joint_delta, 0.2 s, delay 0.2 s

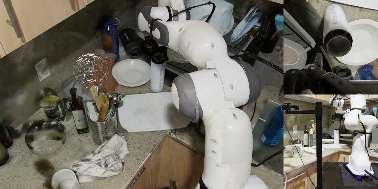R joints 20 21 -11 -88 7 123 -10, 714 139 447, 23 7 -97, -28 96 1, 88. Camera -274 239 1206, 68 -1 -73, -2 -100 0

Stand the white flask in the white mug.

R495527493533498481508500
